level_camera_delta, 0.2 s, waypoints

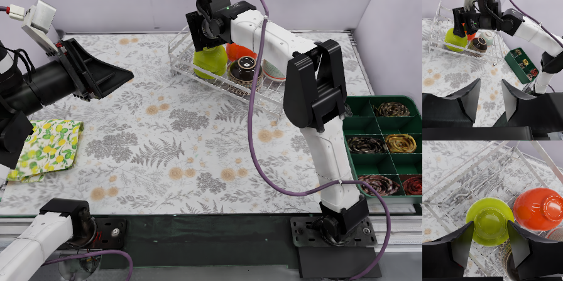R -9 557 667, -20 64 74, 94 -7 32, 57. L -171 376 368, 69 12 71, 65 -53 -54, 37. Camera 706, 0 87 50, 100 0 0

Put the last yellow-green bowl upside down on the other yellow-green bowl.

R500516500499500503460 L499501501500499500501
